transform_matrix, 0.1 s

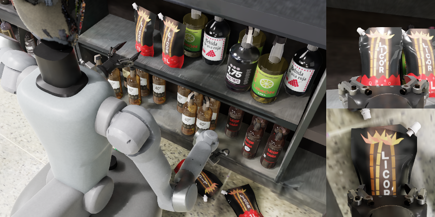R 378 -270 35, -1 12 -99, -97 25 4, 83. L 499 141 580, 96 -22 20, -22 -97 0, 96. Camera -429 -575 1427, 58 35 -73, 52 -86 0
right matrix: -0.251 -0.968 -0.013 0.378 -0.961 0.248 0.121 -0.270 -0.114 0.043 -0.993 0.035; gripper: 0.083
left matrix: -0.194 -0.224 0.955 0.499 0.041 -0.974 -0.221 0.141 0.980 -0.004 0.198 0.580; gripper: 0.096

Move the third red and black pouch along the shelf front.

right matrix: -0.206 -0.978 0.023 0.379 -0.971 0.208 0.120 -0.264 -0.122 0.003 -0.993 0.074; gripper: 0.043
left matrix: -0.171 -0.292 0.941 0.494 0.041 -0.956 -0.289 0.140 0.984 -0.011 0.176 0.577
